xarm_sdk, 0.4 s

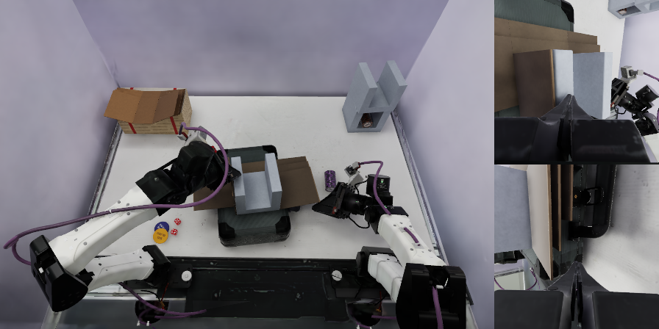R 191 -176 90, 47 74 -48, 8 -58 -81, 0. L 226 68 242, 68 -48 -55, 7 -71 70, 0. Camera -203 21 949, 54 2 -84, 0 -100 -2
right.set_servo_cartesian([191.4, -176.2, 89.8, -120.9, -19.8, -21.4])
right.set_gripper_position(0)
left.set_servo_cartesian([225.6, 67.9, 242.1, 128.0, -26.7, 35.7])
left.set_gripper_position(0)

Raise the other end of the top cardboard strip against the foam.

right.set_servo_cartesian([196.2, -177.1, 92.1, -119.9, -19.1, -22.7])
left.set_servo_cartesian([223.1, 72.1, 232.7, 130.8, -26.8, 34.5])
